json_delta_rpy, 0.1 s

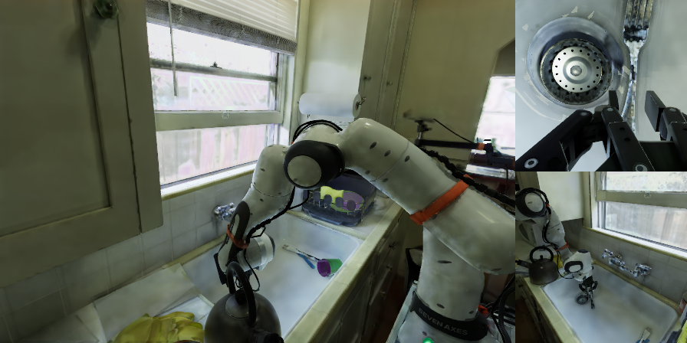R 568 56 -120, 6 -4 -100, 87 -49 7, 32. Camera 13 621 609, 64 -72 -28, -74 -67 3

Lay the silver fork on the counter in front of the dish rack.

{"arm": {"position": {"x": 0.3, "y": 0.0, "z": -5.6}}}
